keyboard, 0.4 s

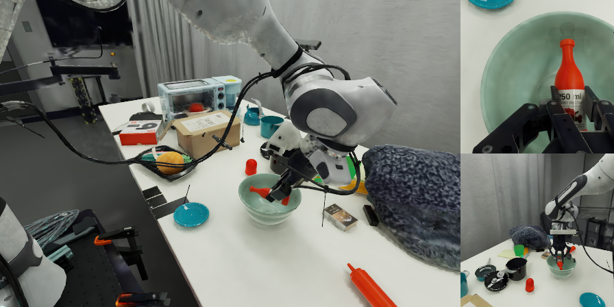R 116 394 461, -44 87 24, 47 -1 88, 29. Camera 470, 0 50 87, 100 0 0

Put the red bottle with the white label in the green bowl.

> f10 x29
